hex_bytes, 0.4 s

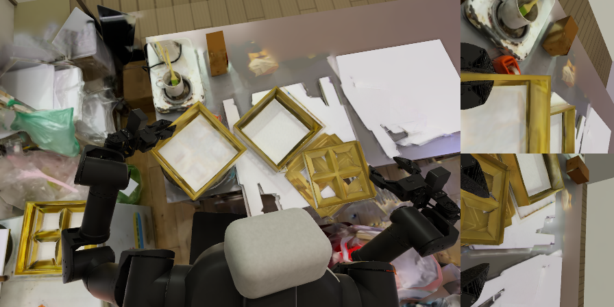R 527 904 192, -27 59 76, 95 2 32, 92. L -211 912 324, 55 64 53, 69 0 -72, 8. Camera 1102, 0 97 23, 100 0 0

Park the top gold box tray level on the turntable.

8008008008008008000007857F282D800800800FFF
